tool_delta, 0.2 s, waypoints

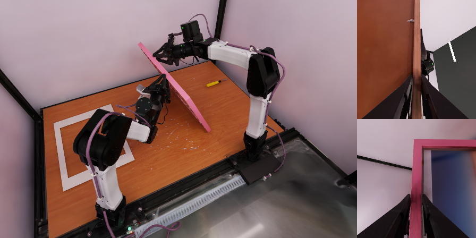R -97 467 761, -93 34 16, 37 90 24, 20. L -58 483 633, 27 -36 89, -37 -90 -24, 15. Camera 782, 0 76 65, 100 0 0

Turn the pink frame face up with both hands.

R508520496492499502480 L505480502502502495485
